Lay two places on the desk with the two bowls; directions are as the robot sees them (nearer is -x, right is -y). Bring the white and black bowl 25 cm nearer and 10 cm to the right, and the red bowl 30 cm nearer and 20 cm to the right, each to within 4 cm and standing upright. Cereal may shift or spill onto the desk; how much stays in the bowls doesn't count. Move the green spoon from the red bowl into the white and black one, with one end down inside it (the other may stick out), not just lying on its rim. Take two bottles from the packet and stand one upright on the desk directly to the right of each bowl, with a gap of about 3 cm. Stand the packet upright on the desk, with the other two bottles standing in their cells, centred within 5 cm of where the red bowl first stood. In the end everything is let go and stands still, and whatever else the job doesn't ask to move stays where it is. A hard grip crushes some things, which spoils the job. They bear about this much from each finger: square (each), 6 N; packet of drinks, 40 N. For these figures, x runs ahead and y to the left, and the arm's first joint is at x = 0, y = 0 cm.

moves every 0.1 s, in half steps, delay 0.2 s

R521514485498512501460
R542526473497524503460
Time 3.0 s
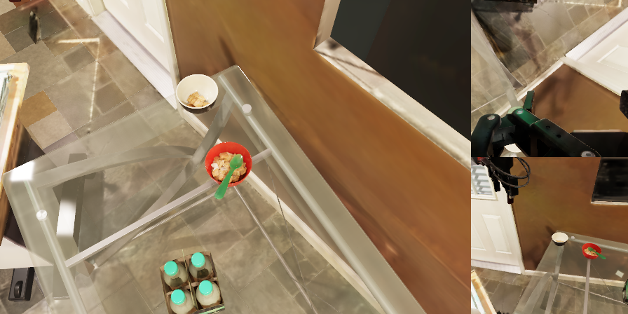C563 R395640418494596526490474596088e281579377

R562538459495536504460
R572546449494542505467
R576550445494544505477
R576548445494544505487
R575548443492544506500
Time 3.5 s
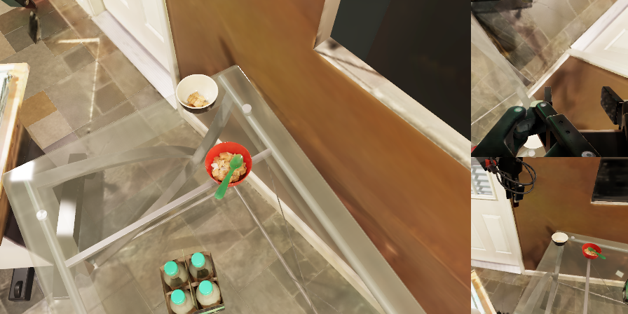C563 R403645414496597526506475597050e285577379

R574546445492544506500
R576544445492544506500
R578540447491544505500
R581538447491544505500
R582536448492544506500
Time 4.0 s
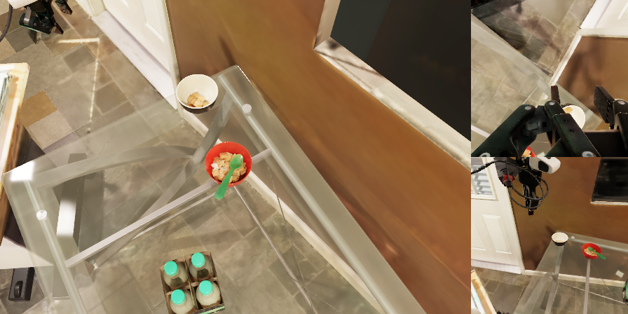C563 R416655404500597524535478591042e296574383

R582536448492544506500
R582538448491542508500
R583540447491542508500
R585540449491542508500
R585540449492544506500
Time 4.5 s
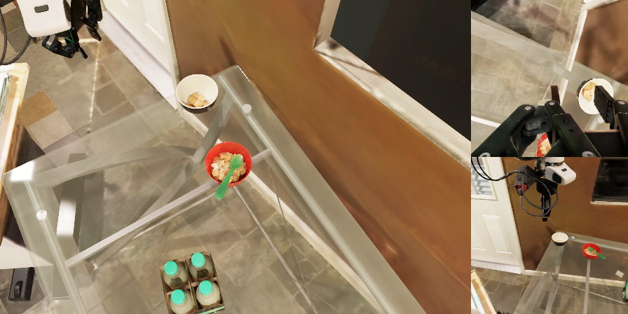C563 R428662396503598521556481581042e307572384

R585540449492544506500
R585540449492544506500
R585540449492544506500
R585540449492542506500
R585540449492542506500
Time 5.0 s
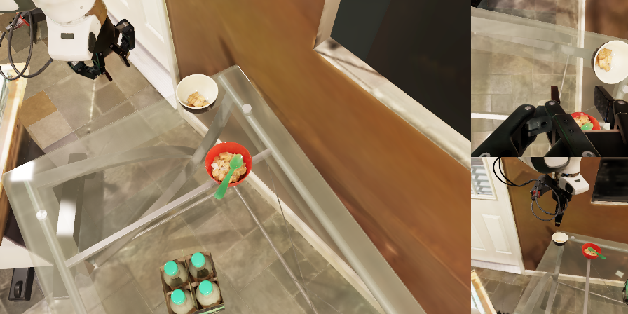C563 R441670387504599517576486563042e322571383

R586542450492542506500
R586542450492544506500
R586542450494544508500
R586544447495544507500
R588544446494544505500
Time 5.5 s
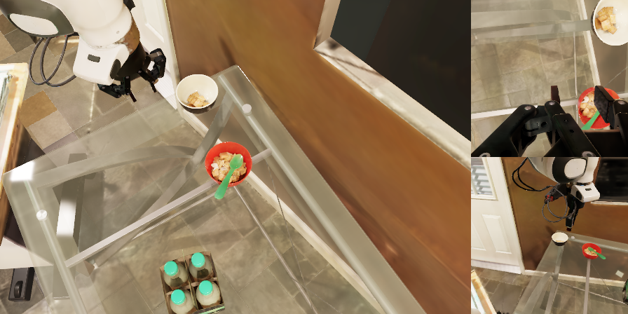C563 R455679378505599511592491539042e338574381

R586544445494544505500
R586544445492544506500
R586544445492544506500
R588544443492544506500
R586546445494542508500
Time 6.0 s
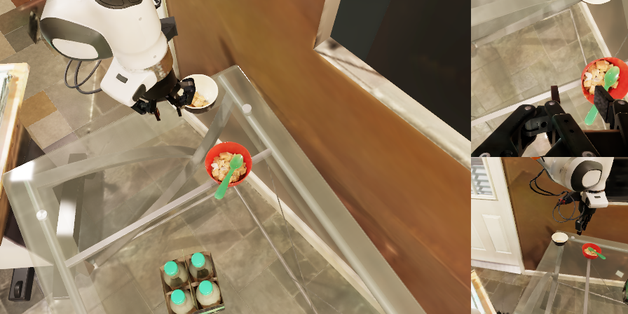C563 R468687369504600507599495514042e353580379

R585546443494542508500
R581544447494542508500
R559532462494530508500
R551528468495528509500
R545522473495524509500
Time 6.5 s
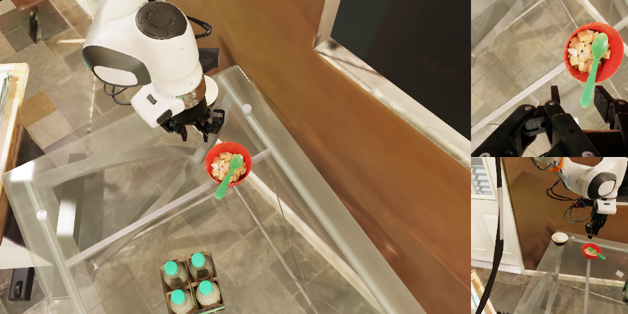C563 R481694361505600504599496491042e365588376

R540520473495524509500
R535518474495520507500
R525514480495514507500
R520512483495512507500
R517508486496512508500
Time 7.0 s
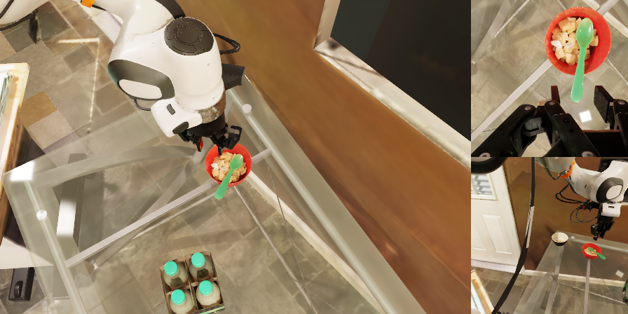C563 R489699356504600503597497477042e373595375

R515508487496512508500
R514508486496512508500
R514510486495512507500
R514510486495512507500
R511508488497508505500
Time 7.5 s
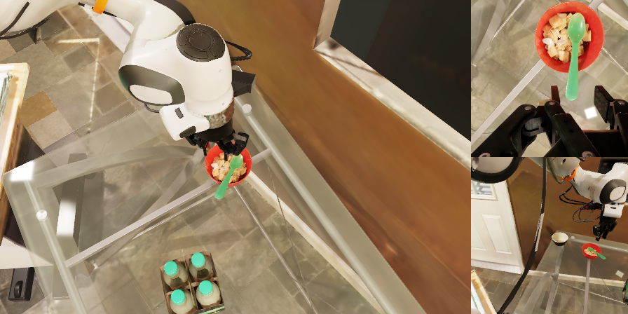C563 R492700354503600502596498471042e376598375

R506506492498506507500
R502502493498504507500
R499500496498504507500
R499500496497504505500
R497500497497504505500
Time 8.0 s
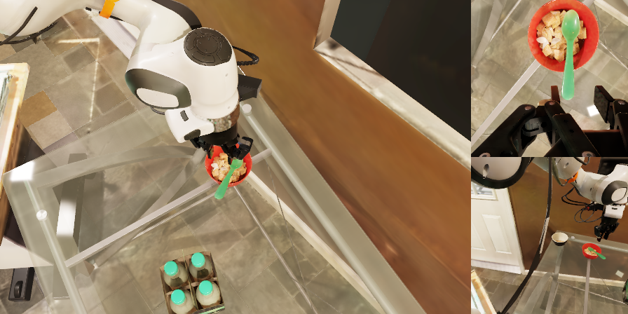C563 R493701353502600501595498469042e378600375

hold
hold
hold
hold
hold
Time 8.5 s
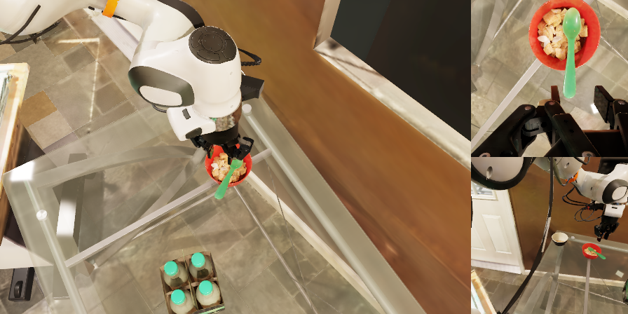C563 R493701353500600500594500467042e379601375

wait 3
R501526489
R502554475
R504556473502502499500
R507572468
R512580464502502496500
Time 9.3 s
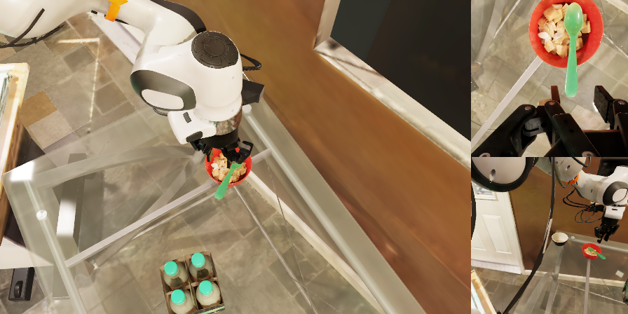C563 R492706351498600499594502466042e381603375

R513564471503502495500
R512570474503502495500
R513576479505502493500
R514560486505500493500
R516560492505500493500
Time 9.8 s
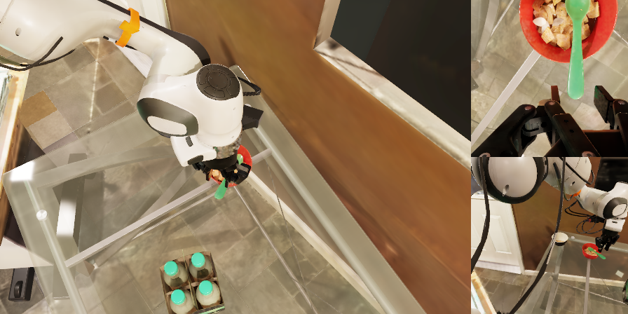C563 R492719345496600498593503464042e384609373

R516558497506500492500
R516550500506498492500
R513544503506498492500
R513528503506498492500
R511514504506500492500
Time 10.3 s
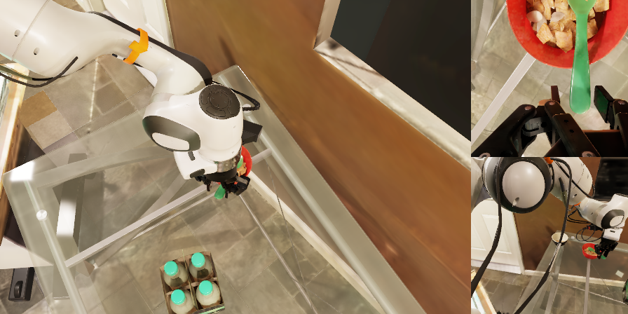C563 R491728344496600497593503463042e387613372

R511506504506500492500
R511502504506500492500
R511502504506500492500
R510502502506500492500
R504502502506498495460
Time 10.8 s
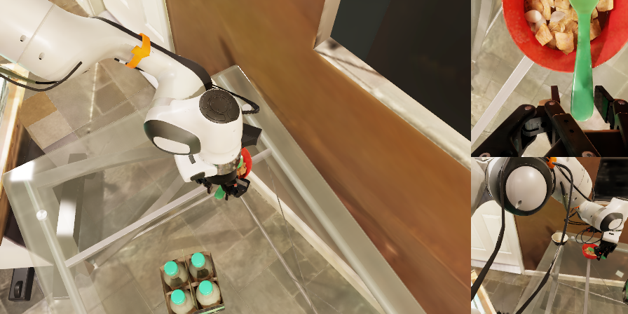C563 R492731344497600498593502463042e388615372

R500504500505498496460
R497504503503498497461
R495504504502498499471
R495502507500498500479
R494502508501500502479
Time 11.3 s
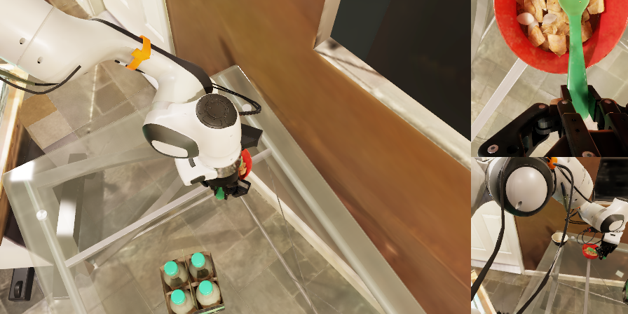C563 R493731344500600500593500464022e387615372

R491454508501500502479
R488406510
R490378526500492500490
R489366543498486501490
R484390560495470504490
